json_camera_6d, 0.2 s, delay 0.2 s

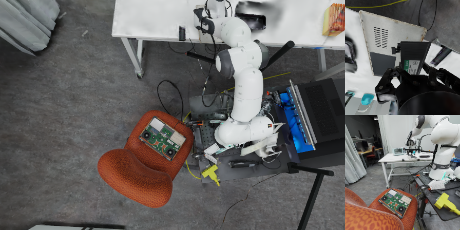R 224 -654 1250, -6 -8 99, -96 28 -3, 74. Camera 1213, 0 -18 -98
{"arm": {"position": [0.224, -0.654, 1.250], "rotation": [0.275, 0.957, 0.097, -0.960, 0.279, -0.032], "gripper": 0.074}}

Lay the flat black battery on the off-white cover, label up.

{"arm": {"position": [0.298, -0.672, 1.275], "rotation": [0.083, 0.986, 0.143, -0.996, 0.078, 0.040], "gripper": 0.034}}
